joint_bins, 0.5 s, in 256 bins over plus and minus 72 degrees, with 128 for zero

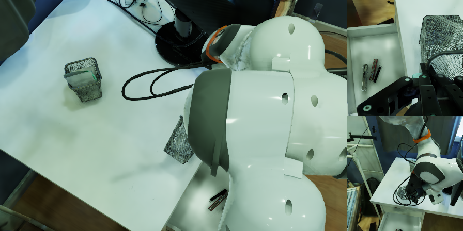R joints -2 28 -5 -122 27 120 7, 446 24 109, -38 40 -84, 57 81 12, 5. Camera 38 96 1051, 44 3 -90, 7 -100 0

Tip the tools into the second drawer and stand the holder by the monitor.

143 128 138 129 128 178 122 0
